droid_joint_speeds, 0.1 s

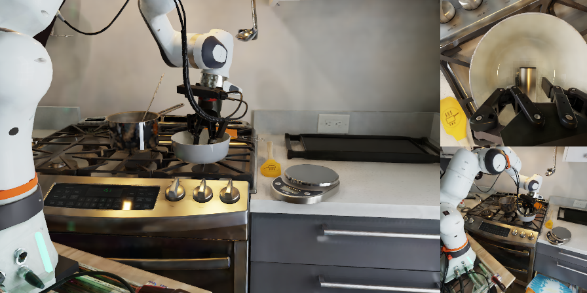R joints -3 39 1 -92 3 116 0, 615 -18 76, -28 5 -96, 9 100 3, 48. Camera -318 -554 414, 85 43 -30, 45 -89 -1

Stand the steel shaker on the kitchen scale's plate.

[0.00, 0.01, 0.00, 0.02, 0.00, -0.02, 0.00, 0.45]
